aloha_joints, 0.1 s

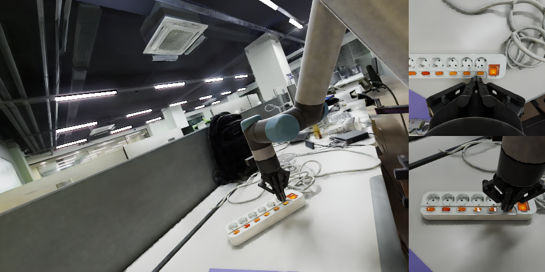R joints -209 -71 126 -145 -90 4, 468 -103 73, -1 0 -100, -54 -84 0, 1. Camera 181 413 407, 72 -69 -5, -66 -65 -38
[-3.641, -1.240, 2.204, -2.527, -1.574, 0.068, 0.01]

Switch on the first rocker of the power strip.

[-3.642, -1.197, 2.211, -2.581, -1.574, 0.065, 0.00]
